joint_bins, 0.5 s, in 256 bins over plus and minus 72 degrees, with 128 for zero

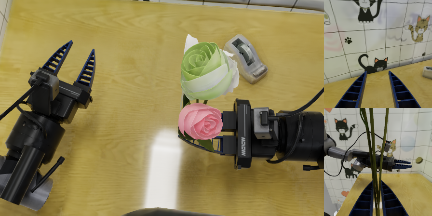R joints -34 -47 53 -73 21 -67 -34, 306 -13 231, -8 100 2, 100 8 2, 12. L joints 10 19 -8 -96 -16 -15 61, 454 210 190, 96 -27 0, -27 -96 0, 44. Camera 128 7 920, 30 4 -95, 12 -99 0

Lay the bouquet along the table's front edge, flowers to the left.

124 128 131 130 130 121 129 0 128 127 129 128 128 128 128 112
